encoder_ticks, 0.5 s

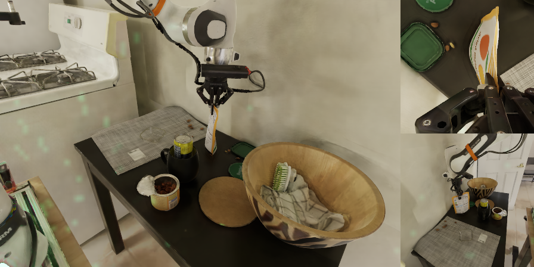R joints 16 26 -14 -104 6 127 -50, 634 34 167, -5 -3 -100, -76 65 2, 5. Camera 107 -424 514, 60 59 -54, 72 -69 4
2233,2347,1888,868,2111,3492,1482,5

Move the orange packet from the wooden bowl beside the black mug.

2231,2357,1892,843,2123,3543,1478,0
